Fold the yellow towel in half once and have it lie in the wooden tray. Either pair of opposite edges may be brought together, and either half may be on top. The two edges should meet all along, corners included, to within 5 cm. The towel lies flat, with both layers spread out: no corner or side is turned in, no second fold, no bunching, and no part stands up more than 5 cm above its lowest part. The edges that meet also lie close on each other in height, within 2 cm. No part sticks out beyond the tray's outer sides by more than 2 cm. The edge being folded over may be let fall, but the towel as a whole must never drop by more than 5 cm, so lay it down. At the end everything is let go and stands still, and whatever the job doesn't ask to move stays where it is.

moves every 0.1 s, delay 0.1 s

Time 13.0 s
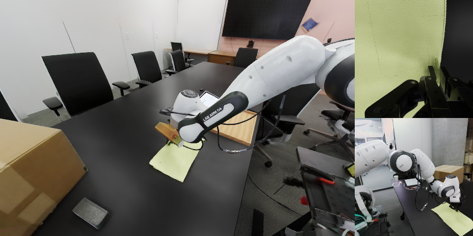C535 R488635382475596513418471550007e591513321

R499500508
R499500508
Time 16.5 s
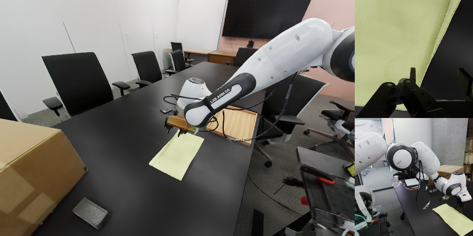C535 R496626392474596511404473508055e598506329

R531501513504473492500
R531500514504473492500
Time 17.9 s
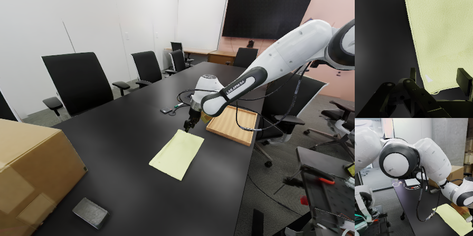C535 R521630407482598507438495422055e612504343

R506520505501490496500
R503520506501492496500
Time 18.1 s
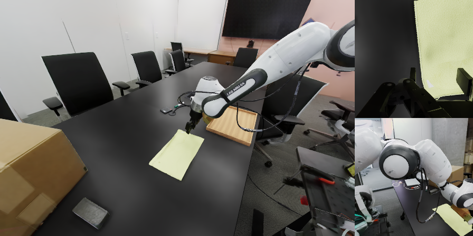C535 R522632406483598507443496418055e612505344

R502518509501494497500
R502517511502495497500
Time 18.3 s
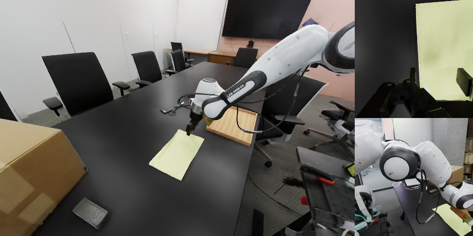C535 R522634405484599506447497415055e612507344

R501516511502496497500
R501515511502496497500
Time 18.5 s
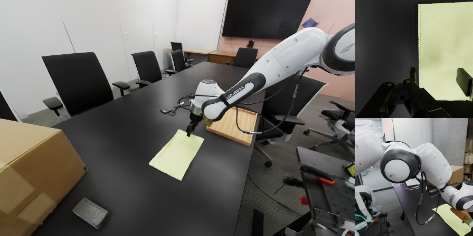C535 R522636405484599506449497414055e612508344

R500515511502496497500
R500513511502497498500
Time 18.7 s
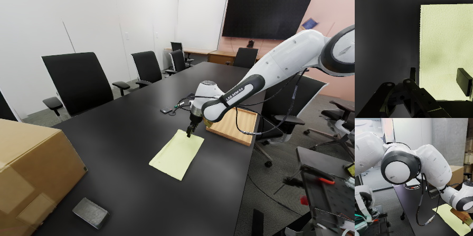C535 R523638405485599506452498413055e612509344

R500510511501499498500
R500507511
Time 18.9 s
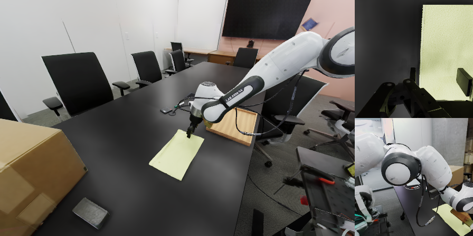C535 R523639405485599506453498412055e612510344

R500506512
R501505511
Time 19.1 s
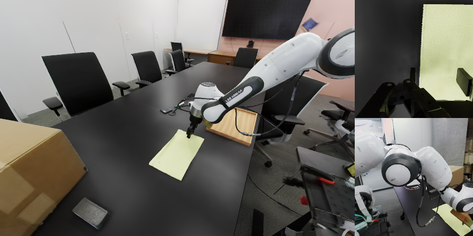C535 R522639405484599506454498411055e612511344

R502505511
R501505510
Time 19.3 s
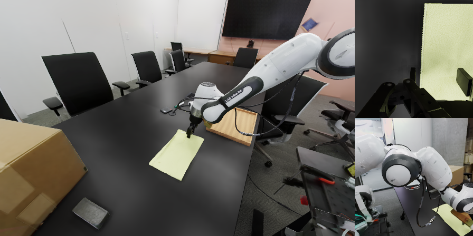C535 R522639406485599506454498411055e612511344

R500503509
R499501506
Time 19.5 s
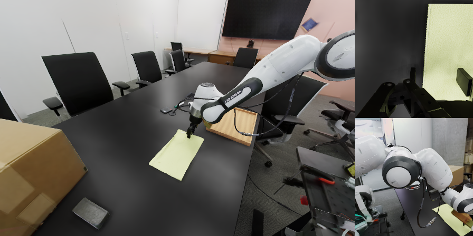C535 R523640407486599506453499411055e612513345

R499499503
R499498501
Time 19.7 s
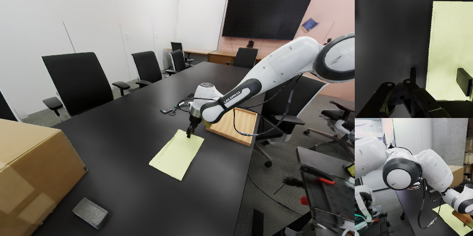C535 R523641408486599507453499412055e612514345

R499498499
R500499498
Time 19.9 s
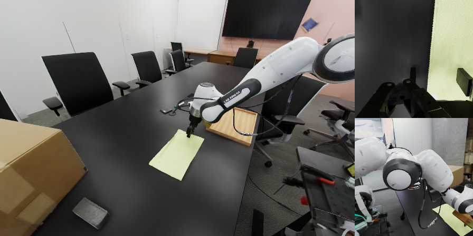C535 R523641409486599507453499412055e611514345

R500499498
R501499498
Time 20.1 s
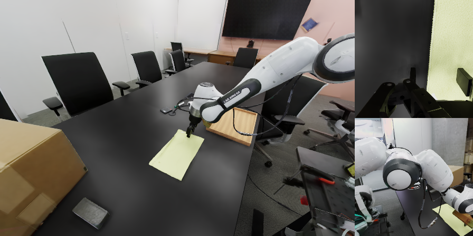C535 R522641409486599507453500412055e611514345

hold
hold
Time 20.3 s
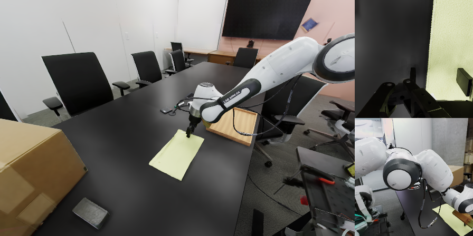C535 R522641408486599507453499412055e611514345

hold
hold
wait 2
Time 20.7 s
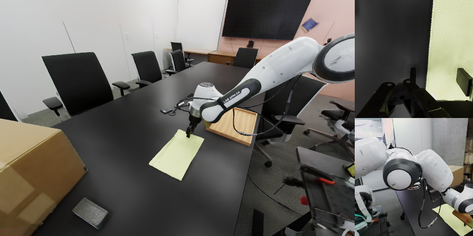C535 R522641408486599507453499412055e611514345

hold
hold
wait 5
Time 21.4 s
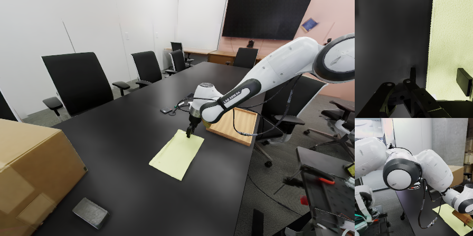C535 R523641408486599507453499412055e611514345

hold
hold
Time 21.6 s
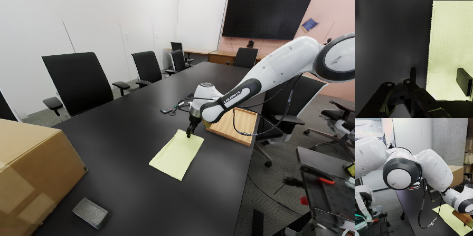C535 R523641408486599507453500412055e611514345

hold
hold
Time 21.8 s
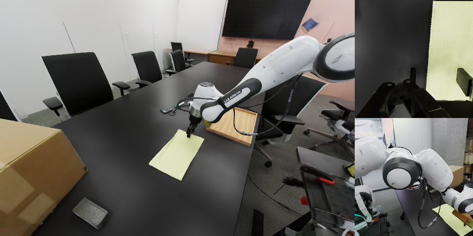C535 R523640408487599507453500412055e611513345

hold
hold
R499500500501500500460
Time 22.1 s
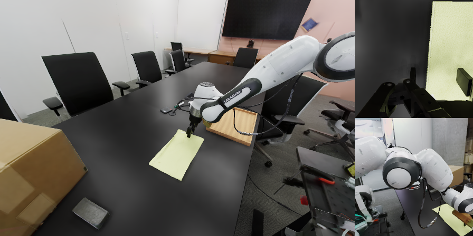C535 R523640408487599507453500412055e611513345

R499500500501500500460
R499500500501500500460
